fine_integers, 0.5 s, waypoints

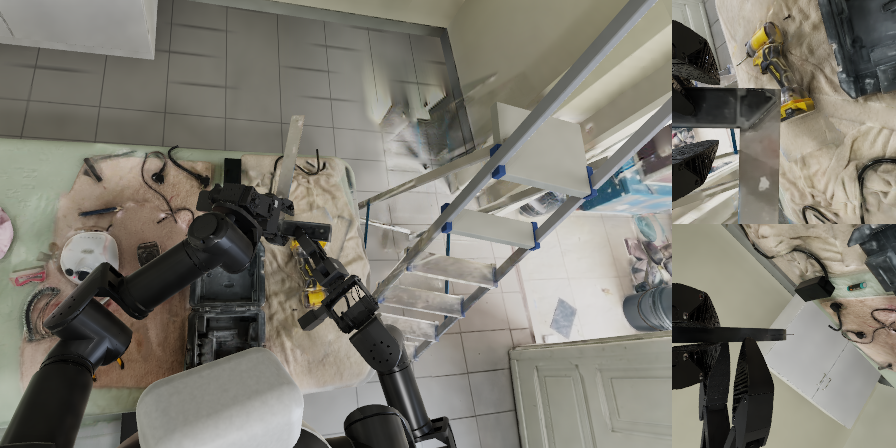R 473 -206 288, 87 41 -28, -4 63 78, 10. L 488 -180 281, 8 -56 -83, 95 -21 24, 53. Camera 144 5 1239, 33 -29 -90, -10 -96 27
47296,-20551,28808,4929,19095,9430,1015,48777,-18007,28060,20767,15476,-3745,5308

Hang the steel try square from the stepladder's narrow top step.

47430,-20664,28971,4892,19031,9473,0,48795,-17807,27921,20819,15569,-3788,5612
